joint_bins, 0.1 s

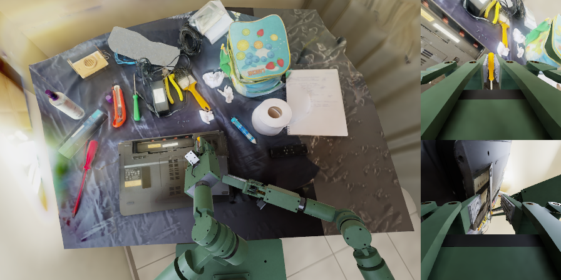R joints 114 -107 70 69 55 -48 8, 498 49 73, 38 89 -27, -17 35 92, 39. L joints -104 -113 136 -83 38 78 -91, 620 134 79, 71 0 -70, 49 -72 50, 11. Camera 424 139 785, 28 -5 -96, -4 -100 4

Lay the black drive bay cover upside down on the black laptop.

128 128 128 128 127 128 129 125 128 128 128 128 128 128 128 16
